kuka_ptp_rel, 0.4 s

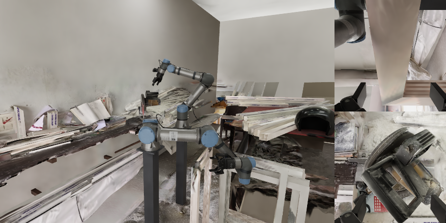R joints -72 -53 -111 -77 82 15, 371 -373 429, 49 0 -87, -1 -100 -1, 88. L joints 114 -182 -45 47 -81 89, -464 293 -34, 83 55 0, 0 0 -100, 88. Camera -769 1497 600, 45 -87 -21, -89 -46 0

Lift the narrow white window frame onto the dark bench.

L: PTP_REL {A1 3.03, A2 5.12, A3 -13.02, A4 7.67, A5 -4.19, A6 0.01}
